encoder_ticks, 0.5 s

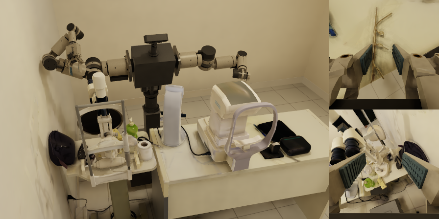R joints -79 -30 23 112 126 -126 -83, 251 -522 468, 78 -2 -63, -33 -86 -38, 58. L joints -5 -2 -3 -115 -89 45 9, 365 575 17, 46 -27 -85, -51 -86 0, 33. Camera 1888 -385 1265, -80 20 -56, 24 97 0
1154,1704,2312,3327,3482,619,1108,58,1988,2027,2009,739,1034,2562,2149,33

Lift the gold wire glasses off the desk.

1154,1704,2312,3327,3482,619,1108,57,1987,2025,2007,733,1035,2564,2144,0
